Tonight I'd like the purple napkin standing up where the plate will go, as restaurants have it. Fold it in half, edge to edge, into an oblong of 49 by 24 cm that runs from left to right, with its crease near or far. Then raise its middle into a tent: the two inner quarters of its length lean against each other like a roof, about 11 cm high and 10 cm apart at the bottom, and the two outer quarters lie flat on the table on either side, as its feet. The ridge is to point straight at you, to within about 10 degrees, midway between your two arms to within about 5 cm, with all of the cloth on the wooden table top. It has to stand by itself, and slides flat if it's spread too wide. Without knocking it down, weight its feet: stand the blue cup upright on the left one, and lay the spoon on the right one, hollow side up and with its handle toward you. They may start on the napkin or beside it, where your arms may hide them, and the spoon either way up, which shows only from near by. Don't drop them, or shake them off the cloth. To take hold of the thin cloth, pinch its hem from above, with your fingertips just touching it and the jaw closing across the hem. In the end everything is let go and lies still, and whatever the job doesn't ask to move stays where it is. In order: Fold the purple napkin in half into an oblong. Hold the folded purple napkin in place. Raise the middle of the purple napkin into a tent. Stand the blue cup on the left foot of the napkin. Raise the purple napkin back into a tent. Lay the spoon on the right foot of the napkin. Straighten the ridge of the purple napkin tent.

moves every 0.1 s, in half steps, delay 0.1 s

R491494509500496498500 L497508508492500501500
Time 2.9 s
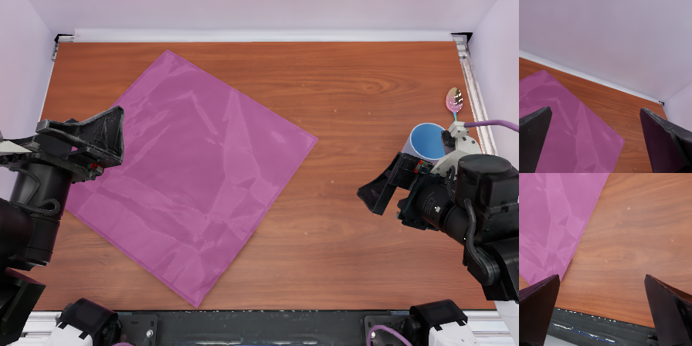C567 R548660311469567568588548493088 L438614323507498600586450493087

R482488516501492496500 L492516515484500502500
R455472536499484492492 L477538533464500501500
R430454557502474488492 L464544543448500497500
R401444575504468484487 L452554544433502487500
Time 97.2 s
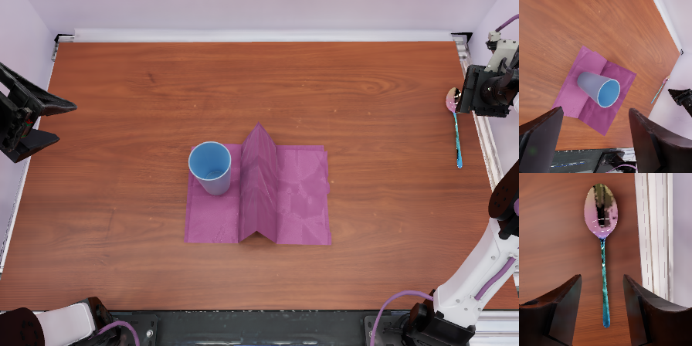C567 R617697377507584553599500486042 L415637333527572564562436545064

R501528508502496498495
R501524508
R501526508502494498495
R501528508502494498495
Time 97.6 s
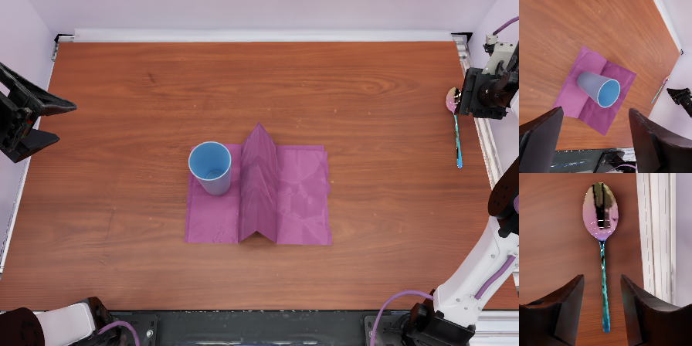C567 R617699378507585553599500486036 L415637333527572564562436545064

R499526508502494498500
R499528508502494498495
R499528508502494500500
R499524508504494499500
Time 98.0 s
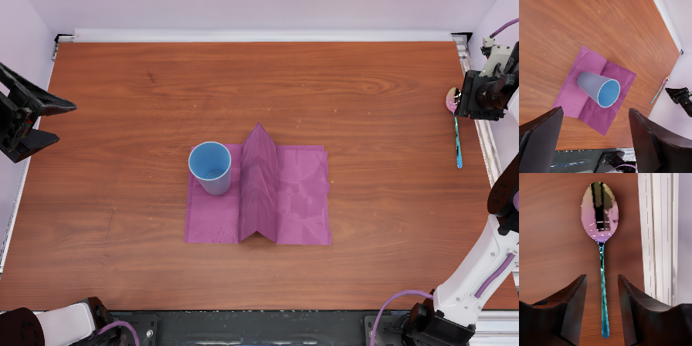C567 R617702378507585553599500486029 L415637333527572564562436545064

R499526508504494499500
R497524506504494499500
R499522508504494501500
R497524506504494501500
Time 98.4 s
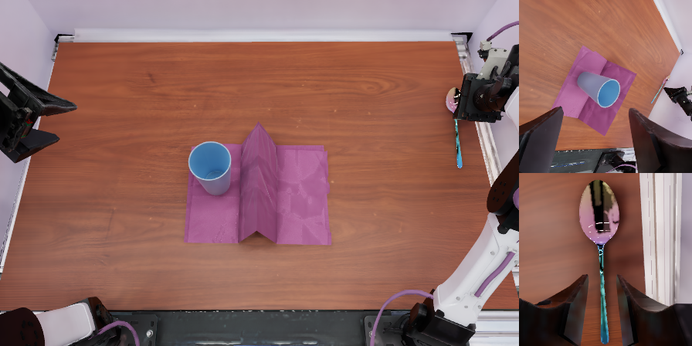C567 R617704378507585553599500487028 L415637333527572564562436545064

R497526506504494501500
R495524505504494501500
R497522506504496501500
R497522508504496501500
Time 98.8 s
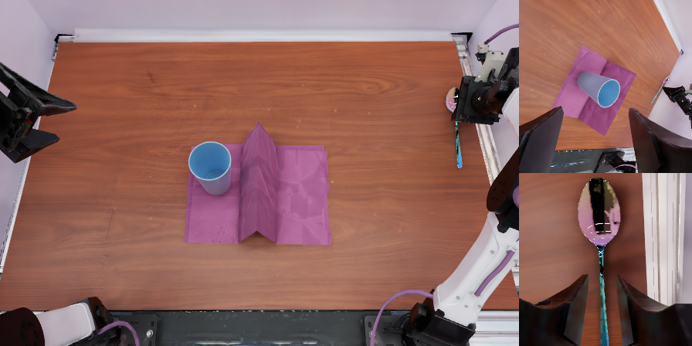C567 R617706378507585553599500487028 L415637333527572564562436545064

R497524506504496501500
R495526505
R495526503
R495526505
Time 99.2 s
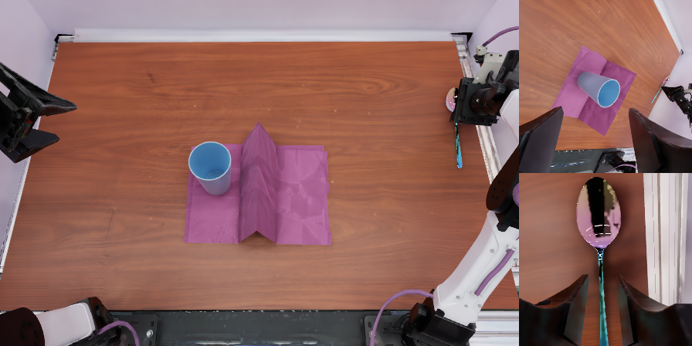C567 R617709378507585553599500487028 L415637333527572564562436545064

R497524506504496501500
R497524506504496501500
R497524504504494501500
R495524503504494501500
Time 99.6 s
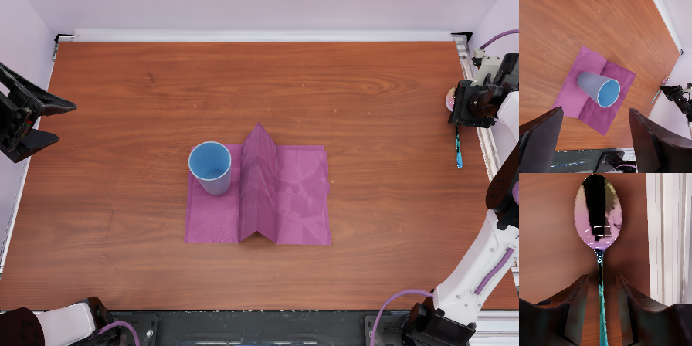C567 R617711378507585553599500487028 L415637333527572564562436545064

R495524503504494501500
R495528503
R494534499
R492538497
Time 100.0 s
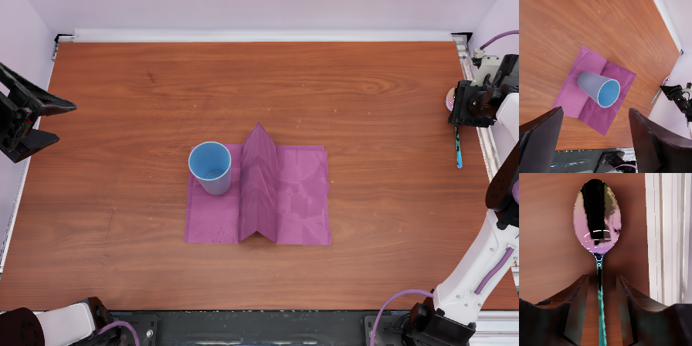C567 R618711380508583555599499487028 L415637333527572564562436545064

R493538495498496502472
R500500500500500500472
R500500500500500500483
R498502498500500502495
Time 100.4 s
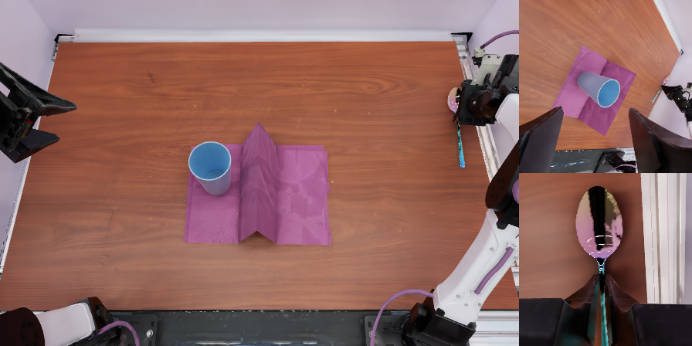C567 R618711381509582556599498487007 L415637333527572564562436545064

R498502498500500502495
R496492497500500502495
R496484497
R490460499
R484438500
R454416500
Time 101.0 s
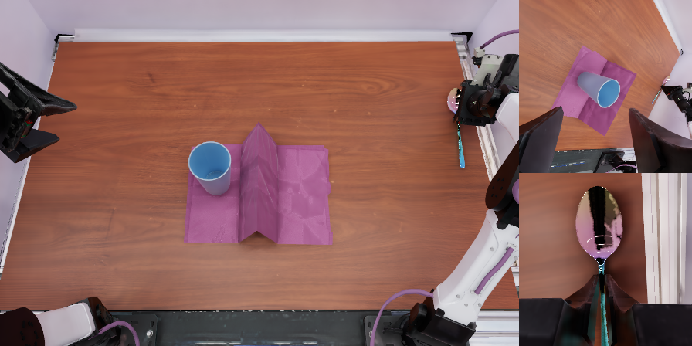C567 R618710380508584554599499487007 L415637333527572564562436545064

R427396504504498501495
R376388503508496499495
R344386503510494499495
R326402488510496501495
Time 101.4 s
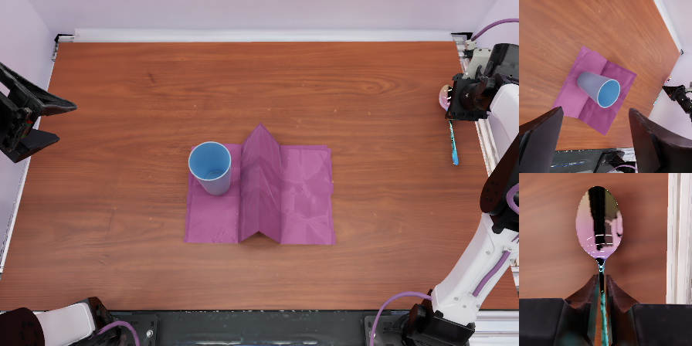C567 R604701380506584554600499490006 L415637333527572564562436545064

R324428470506498503495
R333452451
R340460442502504502495
R346462430504506503495
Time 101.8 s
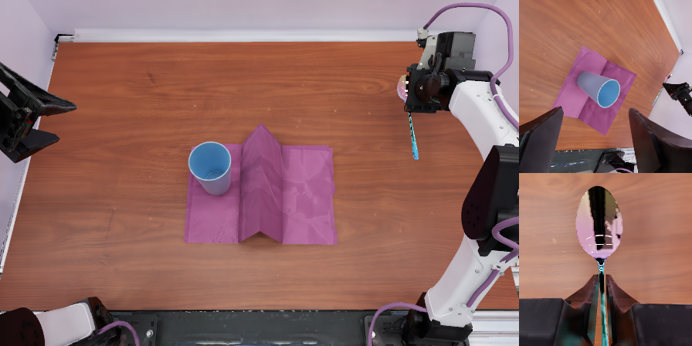C567 R575694375502584554600500496006 L415637333527572564562436545064

R349460425506506503495
R356464416508506503495
R363470411508506503495
R373482398506506501495
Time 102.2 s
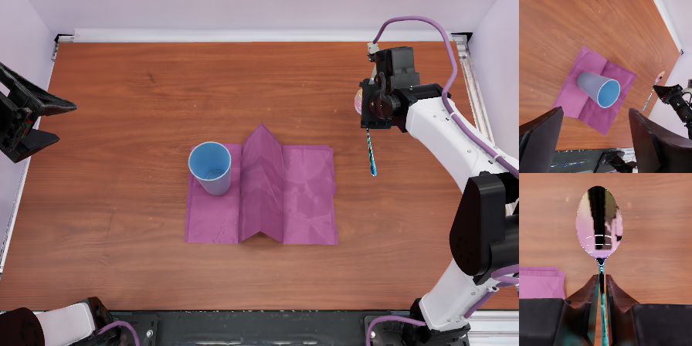C567 R549692363499585553600501500006 L415637333527572564562436545064

R380490391506506501495
R396504389506506499495
R408514388506506499495
R437528413506508499495
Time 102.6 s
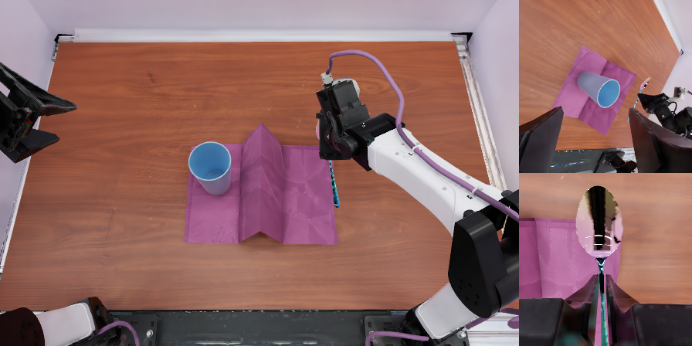C567 R529695344498586551600500504006 L415637333527572564562436545064

R456538435508510499495
R479538473510512501495
R490538497514512504495
R496526514514510504495
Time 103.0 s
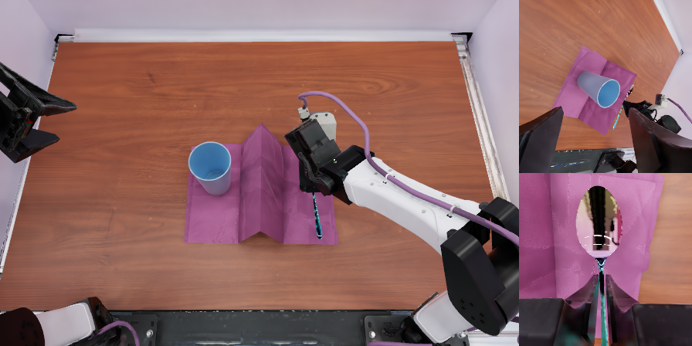C567 R523702334500587550600498503006 L415637333527572564562436545064

R496524516512508502495
R496516512510504501495
R499510510508504501495
R499504506508502501495
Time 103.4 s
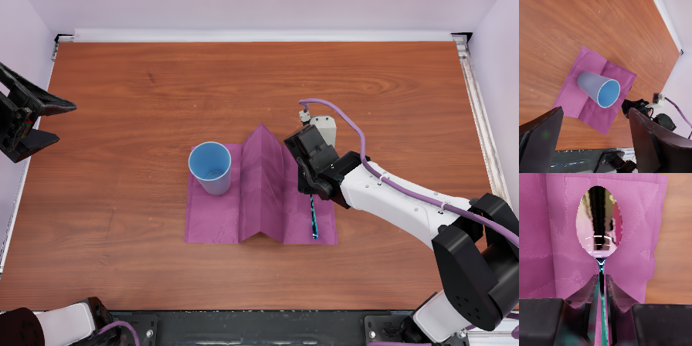C567 R523705335500585552600499501006 L415637333527572564562436545064

R499502506506502499495
R501502504506502499495
R502502502506502499495
R502504502
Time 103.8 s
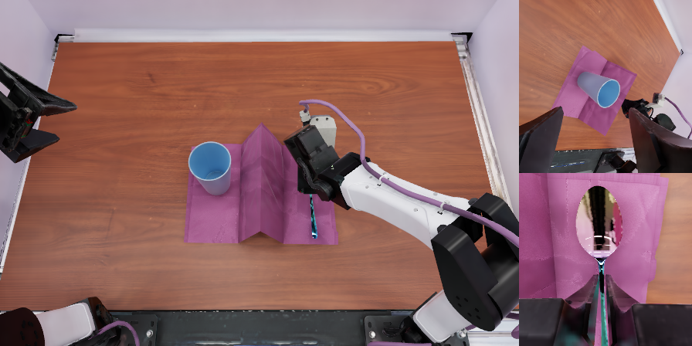C567 R523705335500585553600499500006 L415637333527572564562436545064

hold
R499496504
R497496504
hold
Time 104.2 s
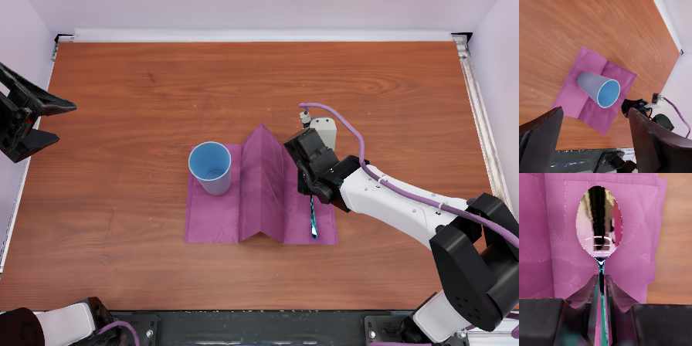C567 R523705336501584555600499500006 L415637333527572564562436545064

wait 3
R500502500
R500506498
R500510500
R500516498
R500518498
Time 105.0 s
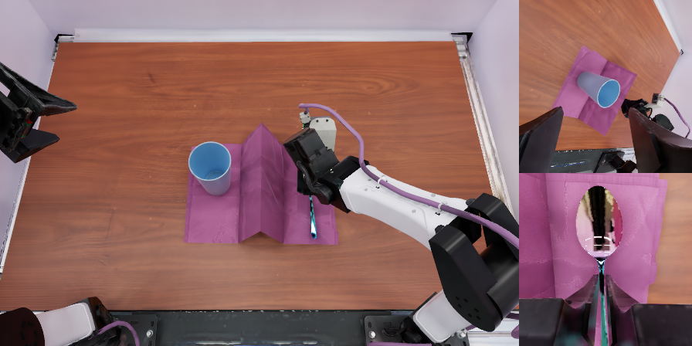C567 R523706336501583555600499500006 L415637333527572564562436545064

R500522498
R500524498
R500524500
R500524500
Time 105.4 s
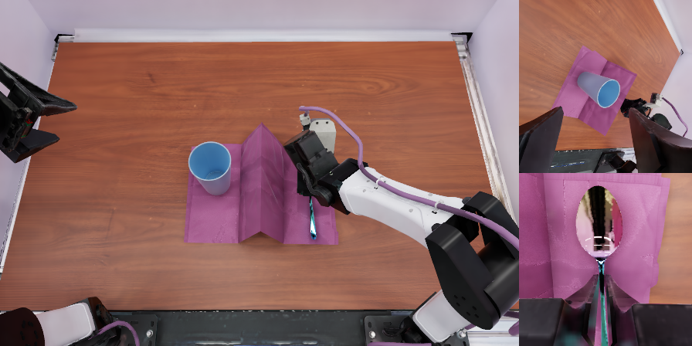C567 R523708336501583555600499500006 L415637333527572564562436545064

R500522500
R500522498
R500522498
R500524498
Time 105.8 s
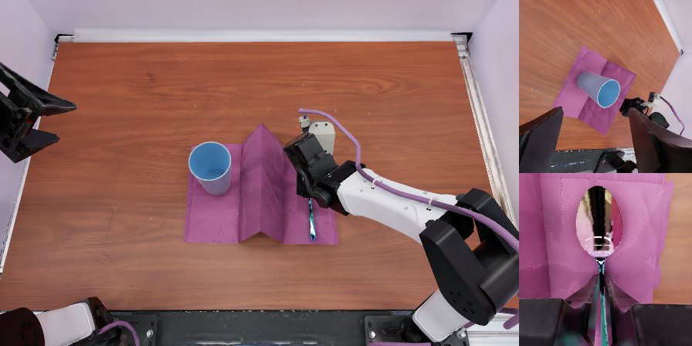C567 R523710336500583556600500500006 L415637333527572564562436545064

R500526498
R503528494
R503530492
R505530491494500497521
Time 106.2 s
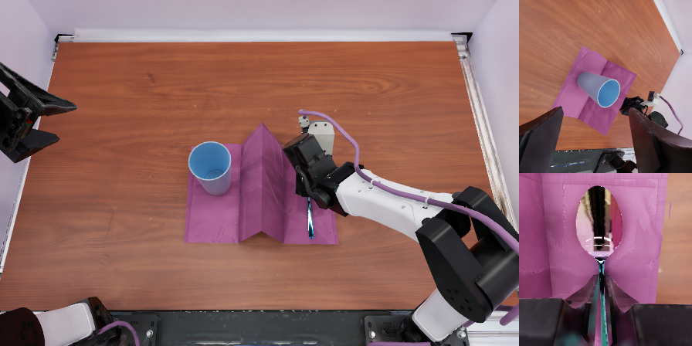C567 R522710337500582557600501499006 L415637333527572564562436545064

R500500500500500500521
R500500500500500500518
R505502495
R505502495
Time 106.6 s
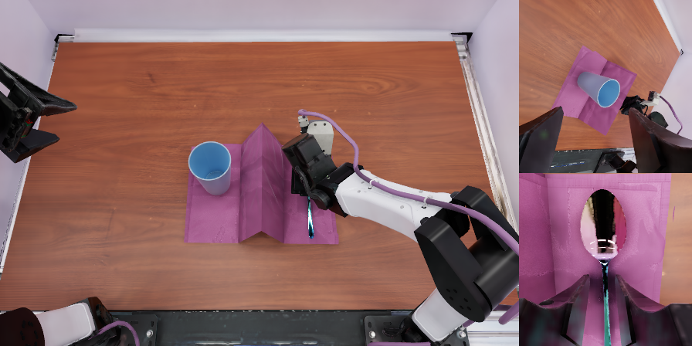C567 R521710338499581558600502499026 L415637333527572564562436545064

R507504495
R505494495
R505486495
R507464495
R506442497
R520412501
R531388508
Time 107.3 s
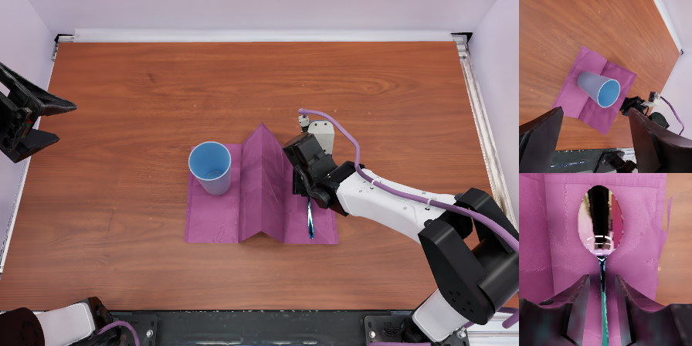C567 R522707337500582557600500499026 L415637333527572564562436545064

R563380509
R594384505
R620394492492496497500
R628400481490492497500
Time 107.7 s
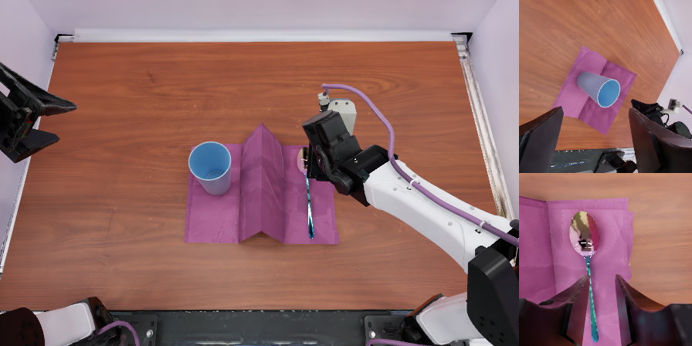C567 R533689340502580560600502495026 L415637333527572564562436545064

R626402465492490497500
R621402454494486497500
R616404437497484495500
R611406426499484496500
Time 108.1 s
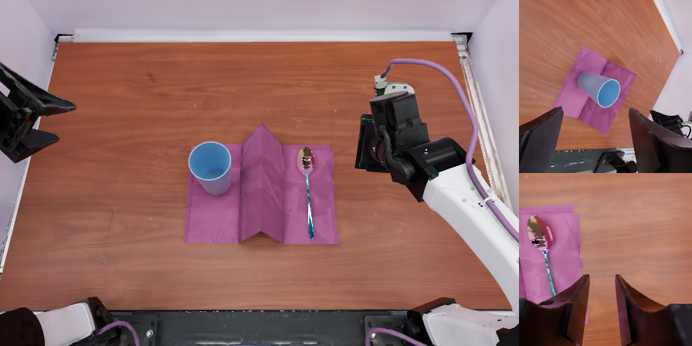C567 R555674337504579561600501492026 L415637333527572564562436545064

R596416420499482496500
R580426418499482496500
R552448432496482497500
R530464446494482499500
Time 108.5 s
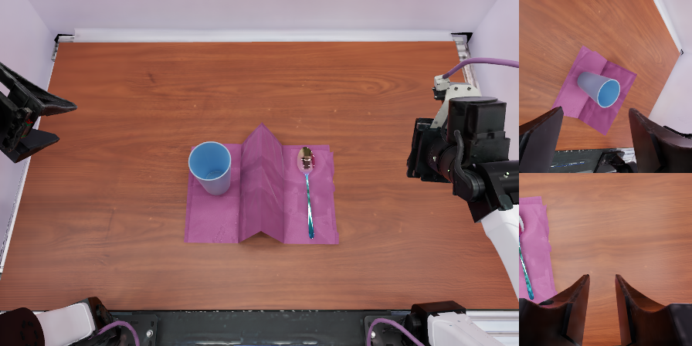C567 R571662327506577564600498492026 L415637333527572564562436545064

R509482465494484501500
R497490479494486501500
R493492489497488504500
R493488493499490504500
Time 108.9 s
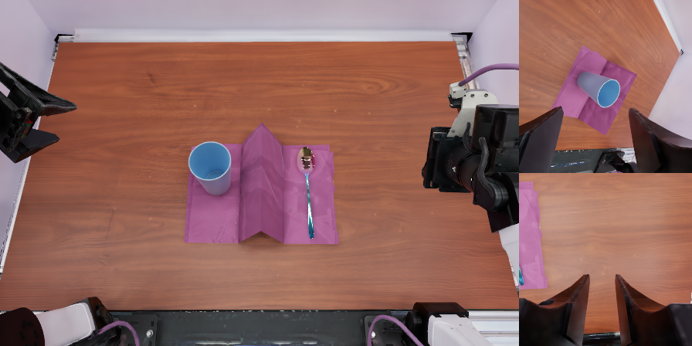C567 R573661323505579561600497496026 L415637333527572564562436545064

R492488497501492504500
R494488497502492502500
R494488497502494502500
R496488497
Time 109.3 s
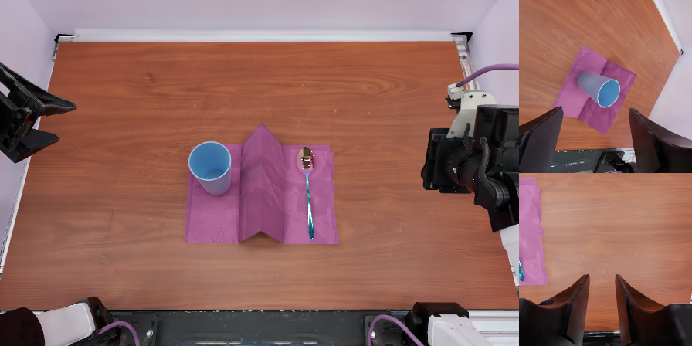C567 R572660323502579561600498499026 L415637333527572564562436545064

R498492500
hold
hold
hold
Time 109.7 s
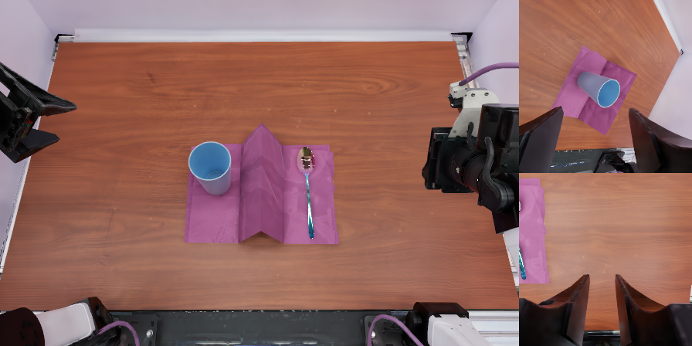C567 R572659322501578562600498500026 L415637333527572564562436545064

hold
hold
hold
hold
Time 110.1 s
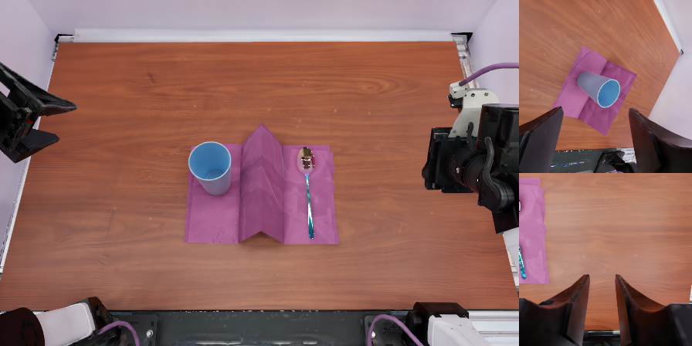C567 R572659322501578562600498500026 L415637333527572564562436545064

hold
hold
hold
hold
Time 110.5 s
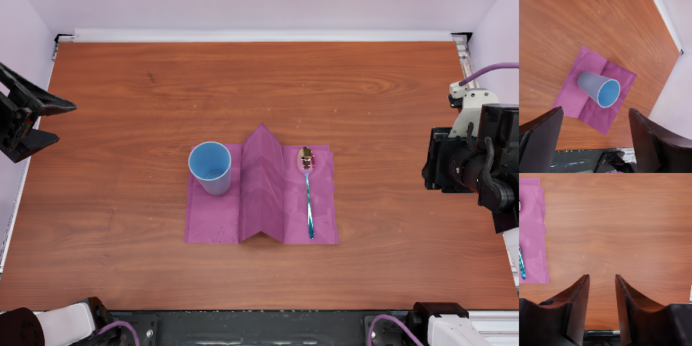C567 R572659322501578562600498500026 L415637333527572564562436545064

hold
hold
hold
hold
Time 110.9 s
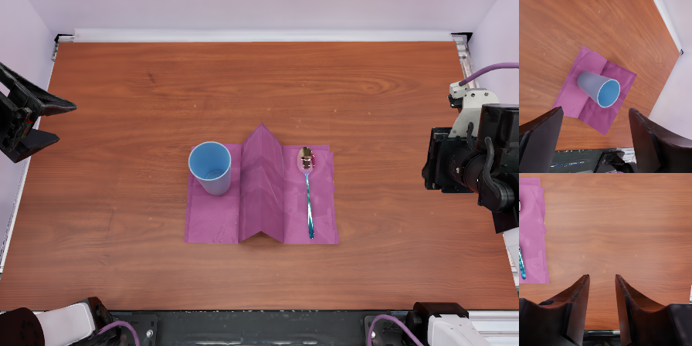C567 R572659322501578562600498500026 L415637333527572564562436545064

done
